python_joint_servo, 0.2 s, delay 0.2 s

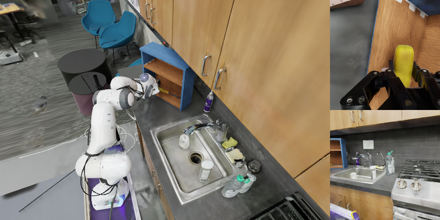R joints 70 45 -17 -92 19 174 91, 669 -505 184, 46 -44 -77, 51 -58 63, 32. Camera -446 -138 1160, 64 -25 -73, -36 -93 0
arm.servo_j([1.214, 0.785, -0.303, -1.604, 0.331, 3.037, 1.587])
arm.gripper.move(0.032)

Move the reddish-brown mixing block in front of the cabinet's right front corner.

arm.servo_j([1.219, 0.781, -0.311, -1.608, 0.330, 3.027, 1.588])
arm.gripper.move(0.045)
